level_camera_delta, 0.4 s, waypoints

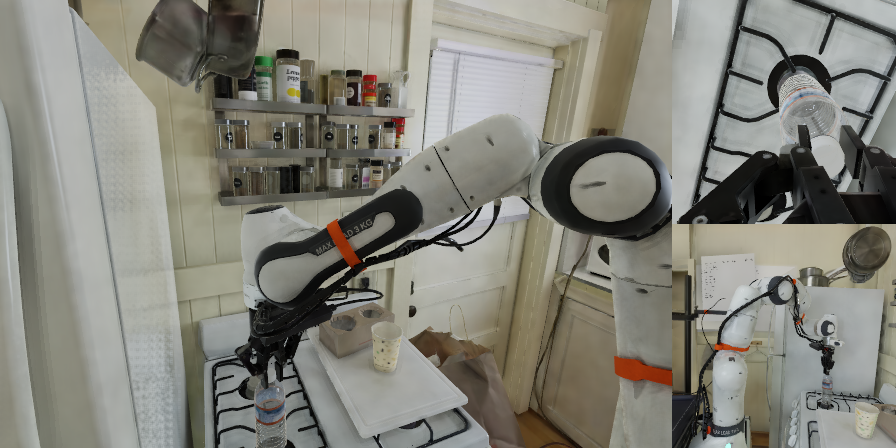R -123 452 561, 0 100 0, -78 0 -63, 27. Camera 659, 0 23 97, 100 -1 0

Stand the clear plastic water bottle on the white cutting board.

R497503503500499500478
